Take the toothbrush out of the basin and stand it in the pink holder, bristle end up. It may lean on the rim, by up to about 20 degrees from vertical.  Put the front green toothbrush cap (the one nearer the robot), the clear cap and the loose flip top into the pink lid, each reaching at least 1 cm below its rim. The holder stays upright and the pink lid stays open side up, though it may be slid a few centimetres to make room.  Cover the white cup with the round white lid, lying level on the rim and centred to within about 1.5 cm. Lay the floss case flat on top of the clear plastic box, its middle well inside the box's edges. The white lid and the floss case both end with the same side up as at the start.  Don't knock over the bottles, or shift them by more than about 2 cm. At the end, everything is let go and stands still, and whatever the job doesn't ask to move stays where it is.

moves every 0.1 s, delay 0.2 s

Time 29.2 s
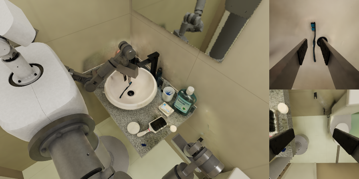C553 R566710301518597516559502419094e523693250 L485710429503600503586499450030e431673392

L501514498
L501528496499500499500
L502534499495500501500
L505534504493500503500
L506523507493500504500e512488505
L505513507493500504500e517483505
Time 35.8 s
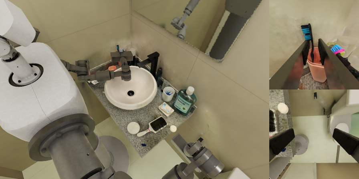C553 R566710301518597516559502419094e523693250 L465697509478524595597509521020e408689424

hold
hold
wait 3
L502497490
L504494480
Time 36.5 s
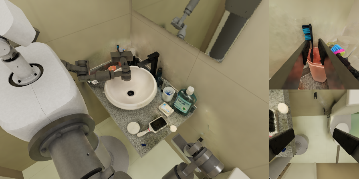C553 R566710301518597516559502419094e523693250 L465697509478524595597509521020e408689423

L505493476
L505493475
L501496474495496495500
L497499474490491491500
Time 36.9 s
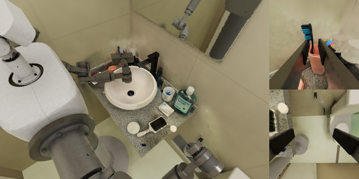C553 R566710301518597516559502419094e523693250 L467695501478524595598508520020e410689419

L491504470484486485500
L486508466481483481500
L481512460479483479500
L477515455479483479500
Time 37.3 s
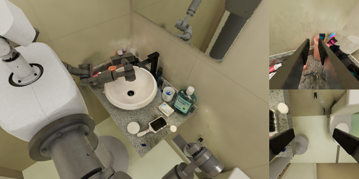C553 R566710301518597516559502419094e523693250 L463696487469548582592495538020e416686411

L474518451480483478500e496503484
L472519450480484478500e489507484
L470520449479485478500
L469521447480484477500
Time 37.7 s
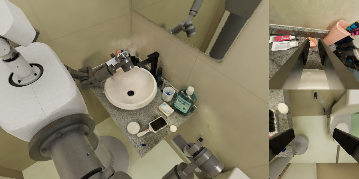C553 R566710301518597516559502419094e523693250 L453702468473579555575482563020e417685402

L472521446480484477505
L474521446479484478505e475509469
L479521447479483478500e474507466
L483522448480483478500
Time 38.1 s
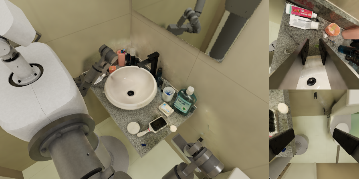C553 R566710301518597516559502419094e523693250 L441711445494597524551482584024e409688388

L494522451481484480500
L503523454481484482500
L504523471488490489500
L501523487495497496500
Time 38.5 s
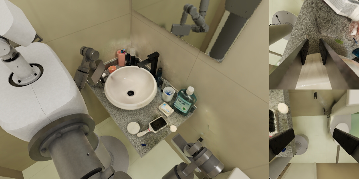C553 R566710301518597516559502419094e523693250 L438720425521598497524498597024e400688372

L500513496
L499503498
hold
hold
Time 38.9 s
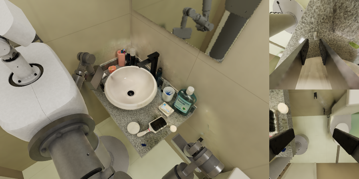C553 R566710301518597516559502419094e523693250 L438726421524597493521501598024e395687364

hold
L501510503500495500500
L501521505500491500500
L500521502499495501500
L499517500
L499515500
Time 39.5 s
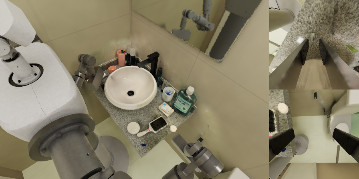C553 R566710301518597516559502419094e523693250 L438732422525597495514502599024e393687363

L499515500
L500508500500499500495
L500502499500499500495
L500500499500500500490
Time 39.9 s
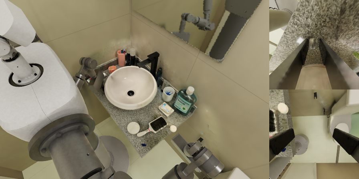C553 R566710301518597516559502419094e523693250 L439737423525597495513502599021e391687361

L500500500500500500490
L500500500500500500493
L500500500500500500494
L500500500500500500495
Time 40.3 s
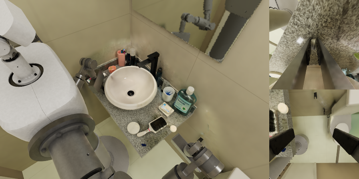C553 R566710301518597516559502419094e523693250 L438737422525597495513502599008e391687361

L500500500500500500495
L500500500500500500495
L500500500500500500495
L500500500500500500505
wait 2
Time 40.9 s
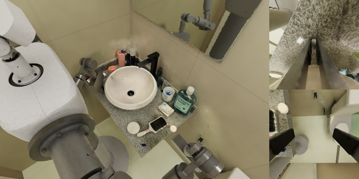C553 R566710301518597516559502419094e523693250 L438737422525597495513502599008e391687361

hold
L500486501
L500472502500501500500
L505471520501511502500
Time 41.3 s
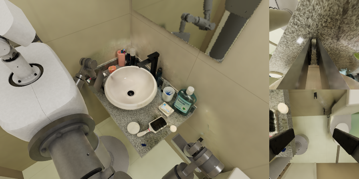C553 R566710301518597516559502419094e523693250 L438735422524597495513502599008e393688365

L508475536502521505500
L512479553503527508500
L514483561504531509500e545491574
L516486564506532509500e541483562
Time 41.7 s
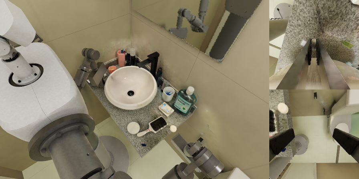C553 R566710301518597516559502419094e523693250 L440726432518598491534502594008e402689380

L518488561506530510500
L515489563507530510500
L514490564508531510500e520481546
L512492561508530510500e520480533
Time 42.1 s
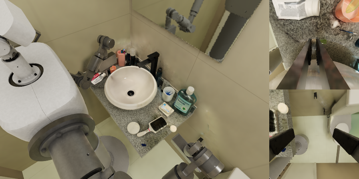C553 R566710301518597516559502419094e523693250 L447721457500600495574504567008e415685408

L512493557508528509500
L506504538506517506500
L501515519503507503500e504498496
L499511506e506498490
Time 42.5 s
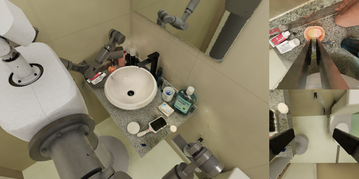C553 R566710301518597516559502419094e523693250 L452719484487599510595509530008e421679423

L500503500
hold
hold
L500505498502500504500
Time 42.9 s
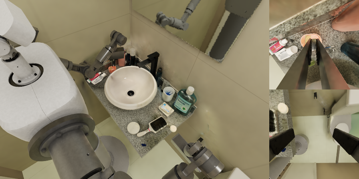C553 R566710301518597516559502419094e523693250 L452722485486598511596511528008e422679423

L501510496504500508500
L500511497503500506500
L499509500501500503500e505498490
L499509501e504498491
L500509500
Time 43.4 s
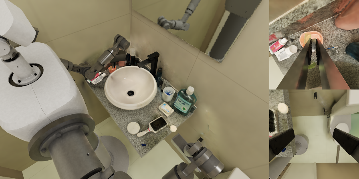C553 R566710301518597516559502419094e523693250 L451726484478596514594518529008e422679421

L499505500500501500514
L499502500500500500505
hold
hold
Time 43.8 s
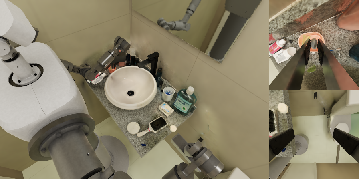C553 R566710301518597516559502419094e523693250 L451728484477596514594518528015e423679419

hold
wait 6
L502490499
L504480497
L503475496
